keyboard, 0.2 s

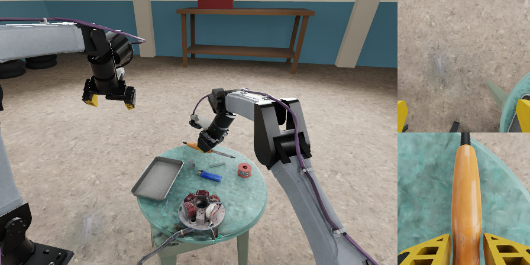R 22 484 660, -40 90 19, 58 8 81, 23. L -278 297 644, -16 89 44, 99 14 8, 92. Camera 513, 0 53 85, 100 0 0

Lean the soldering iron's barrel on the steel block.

R> d1 r4 s9 k5 e16 l1 x10
